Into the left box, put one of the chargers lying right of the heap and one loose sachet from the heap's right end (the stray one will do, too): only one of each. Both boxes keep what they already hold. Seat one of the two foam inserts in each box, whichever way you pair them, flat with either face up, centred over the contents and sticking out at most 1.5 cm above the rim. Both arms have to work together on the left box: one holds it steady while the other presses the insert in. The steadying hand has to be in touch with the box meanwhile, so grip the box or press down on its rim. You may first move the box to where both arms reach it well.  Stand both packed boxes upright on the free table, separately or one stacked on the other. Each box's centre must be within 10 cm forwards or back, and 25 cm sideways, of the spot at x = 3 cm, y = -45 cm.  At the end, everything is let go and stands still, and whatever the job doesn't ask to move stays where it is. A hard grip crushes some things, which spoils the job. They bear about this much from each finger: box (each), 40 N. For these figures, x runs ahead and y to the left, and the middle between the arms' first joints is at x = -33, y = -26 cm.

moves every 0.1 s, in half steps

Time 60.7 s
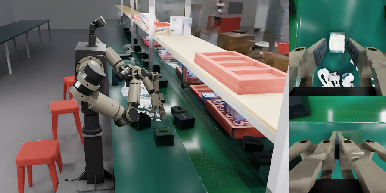C520 R531675643543590507515501401000e481652600 L525709712508597479407500464039e469631770

hold
hold
hold
L500502500
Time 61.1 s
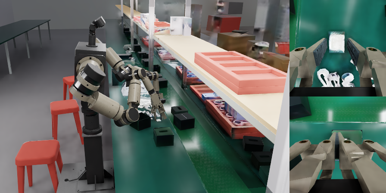C520 R531675643543590507515501401000e481652600 L525710712508597479407500464039e469632770

hold
L500502500
hold
hold
L500502500
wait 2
L500502500
hold
L500502500
